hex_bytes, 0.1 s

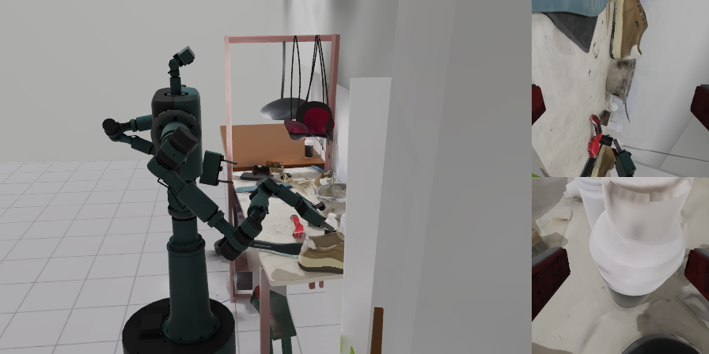R 226 763 1582, 75 64 19, 24 1 -97, 69. L -155 736 2071, 98 20 -4, 21 -96 16, 86. Camera 855, 0 34 94, 100 0 0

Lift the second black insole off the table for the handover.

7F77F47367FD7F281F348800800800800800800000
